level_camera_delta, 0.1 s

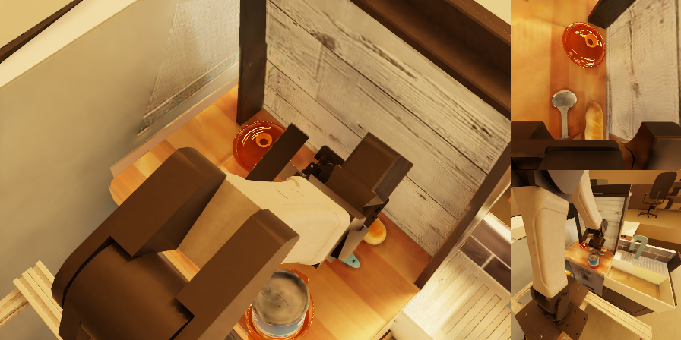R 127 772 351, 6 81 58, 64 -48 60, 47. Camera 806, 0 88 48, 100 0 0

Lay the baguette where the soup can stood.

R501508503499502500501
